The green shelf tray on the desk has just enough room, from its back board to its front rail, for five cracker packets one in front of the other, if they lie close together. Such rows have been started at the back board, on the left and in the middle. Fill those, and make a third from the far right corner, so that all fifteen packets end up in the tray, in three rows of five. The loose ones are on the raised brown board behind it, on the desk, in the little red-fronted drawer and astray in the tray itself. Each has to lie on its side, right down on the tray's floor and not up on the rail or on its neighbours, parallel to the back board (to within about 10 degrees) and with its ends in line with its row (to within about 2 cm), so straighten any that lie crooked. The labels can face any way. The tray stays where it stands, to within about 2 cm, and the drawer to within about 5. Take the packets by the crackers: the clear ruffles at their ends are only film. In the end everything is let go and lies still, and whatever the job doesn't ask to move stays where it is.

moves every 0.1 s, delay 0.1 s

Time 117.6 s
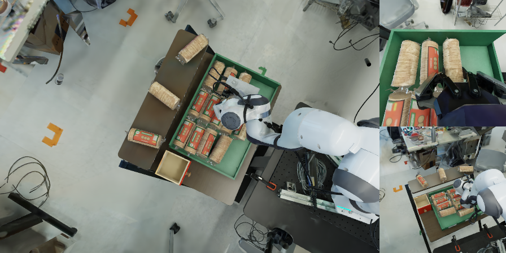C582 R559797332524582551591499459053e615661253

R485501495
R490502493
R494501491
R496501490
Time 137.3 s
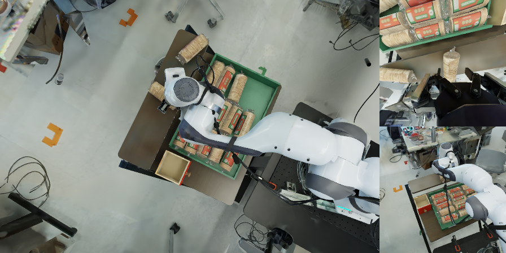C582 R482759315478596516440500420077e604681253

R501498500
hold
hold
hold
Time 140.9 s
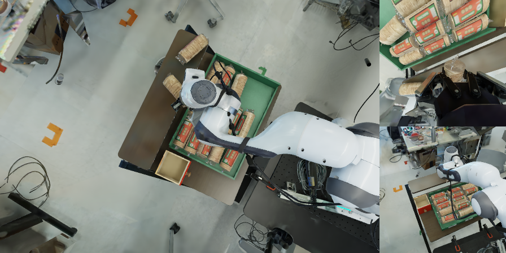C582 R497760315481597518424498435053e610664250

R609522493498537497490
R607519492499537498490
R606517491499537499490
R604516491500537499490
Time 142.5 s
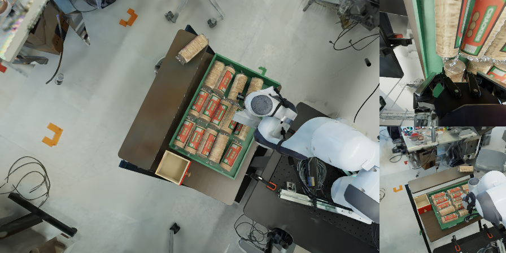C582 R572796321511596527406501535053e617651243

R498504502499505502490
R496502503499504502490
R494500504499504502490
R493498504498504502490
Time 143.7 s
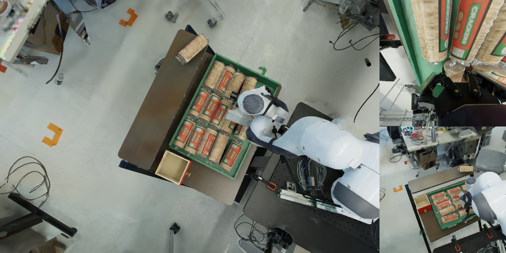C582 R566799323510596528407500536053e614656244

R505496499498504500490
R505496499
R504496498
R504497498
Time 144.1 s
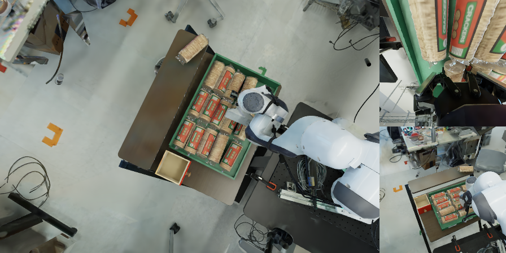C582 R566799324511596526408500539053e614656245

R504497497
R503497497
R503497497
R503498497
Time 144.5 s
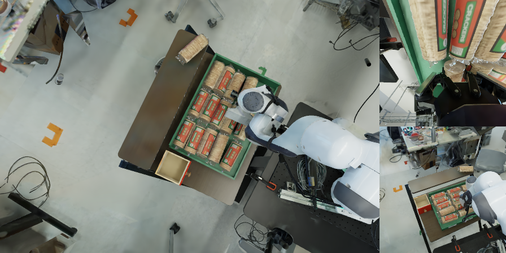C582 R566799324511596526408500540053e614656245

R503498498
R503499498
R502500498
hold
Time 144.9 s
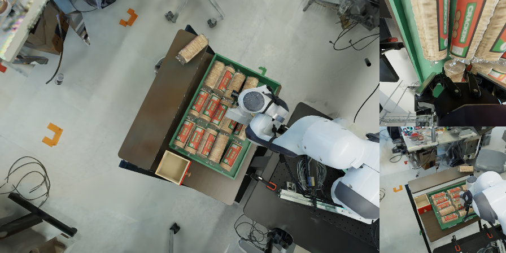C582 R567798323511596525408500540053e614655245

hold
hold
hold
hold
R500500500500499501514
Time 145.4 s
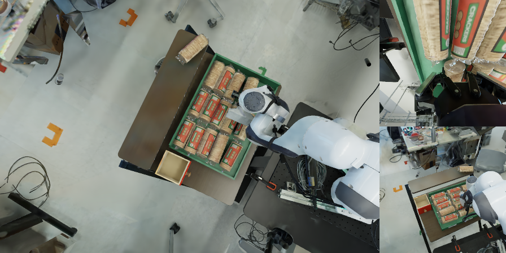C582 R567798323511596525408501540053e615655244

R502500499500499501509
R502491499500500501509
R501483500
R497468503
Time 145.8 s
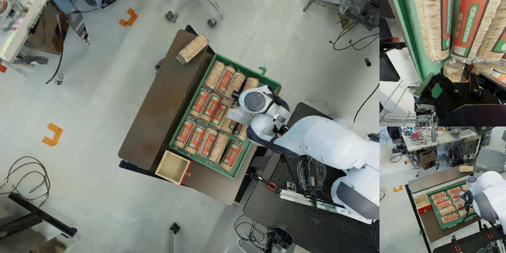C582 R568798323511596525408501539062e615655244

R494456505501501502500
R481454514502503505508
R469456524503505508508
R456464535503508512506
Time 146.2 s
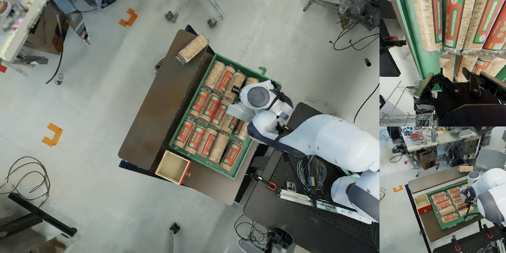C582 R564785326506596526409495540067e619649243

R445472545503510514500
R439478552503511516500
R434482556503511516500
R431487558502512517500
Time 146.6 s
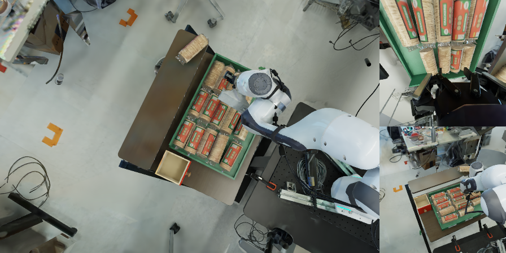C582 R549772336493595530414479547070e621649245

R429490558502512517500
R429492557501512517500
R430493557501511517500
R435496552500510516500
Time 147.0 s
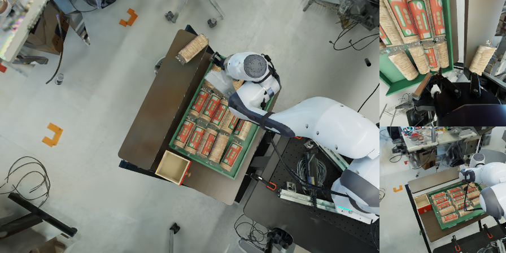C582 R534764349481592533423465553070e618655251

R440498548499510514500
R450503540499509512500
R457506533499507510500
R466509525498506508500
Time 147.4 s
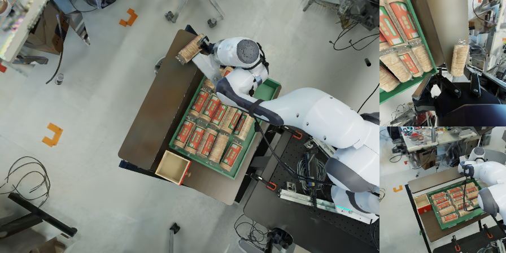C582 R517757362469588536434453559070e614665258

R473511520498505506500
R481513515498504504500
R486514511498503503500
R490515507498503502500
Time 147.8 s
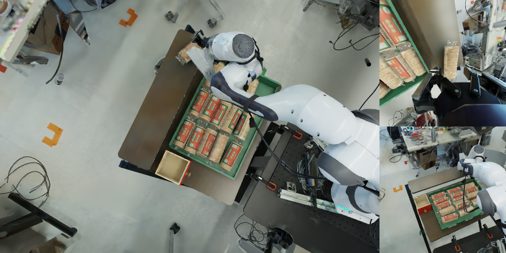C582 R511755366466586537438450560070e613671261

R492515505498503501500
R494515504498503501500
R494515504498503501500
R495513504
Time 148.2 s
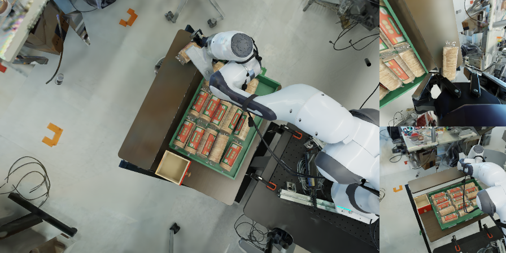C582 R510756367466586537439450561070e612674262

R495508504
R496502503
R497497501
R499496500
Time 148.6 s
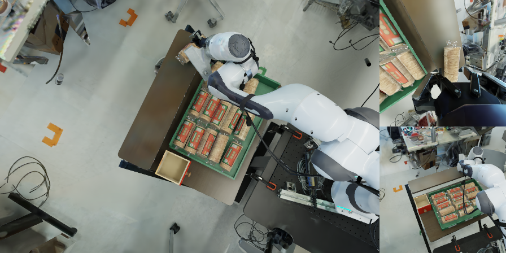C582 R509760368466587536440450563070e611677264

R500497498
R501499498
R502500498
R502500498
